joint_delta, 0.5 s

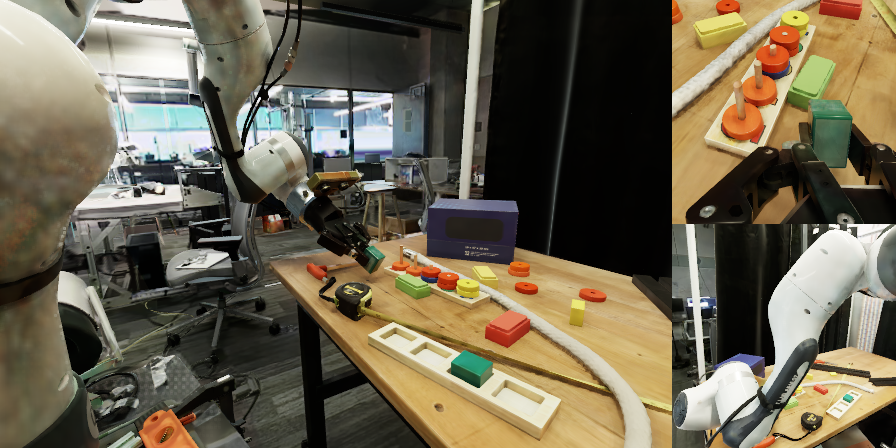R joints 36 34 -1 -107 -50 100 -37, 529 140 49, 13 -84 -52, -99 -17 3, 27. Camera 61 -307 261, 64 74 -21, 75 -66 -3

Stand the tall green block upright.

R516559487554494464524473
